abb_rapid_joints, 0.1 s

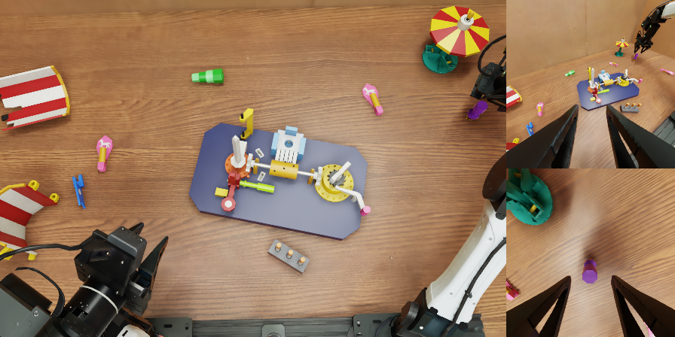R joints -25 134 120 -66 1 4, 451 -465 81, 14 -8 -99, -48 -88 0, 55. L joints 53 28 53 -97 65 72, 141 181 280, 80 -45 -41, -50 -87 -2, 39. Camera 30 36 886, 33 -1 -94, -2 -100 0
T_ROB_R: MoveAbsJ [-25.3,134.4,119.6,-66.1,0.7,3.8], vmax, fine, tool0;
T_ROB_R: g_MoveTo 55.2;
T_ROB_L: MoveAbsJ [52.6,28.0,52.7,-96.8,64.9,72.1], vmax, fine, tool0;
T_ROB_L: g_MoveTo 38.9;

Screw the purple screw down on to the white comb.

T_ROB_R: MoveAbsJ [-25.3,137.3,120.3,-65.9,-0.1,2.7], vmax, fine, tool0;
T_ROB_R: g_MoveTo 56.4;
T_ROB_L: g_MoveTo 39.9;
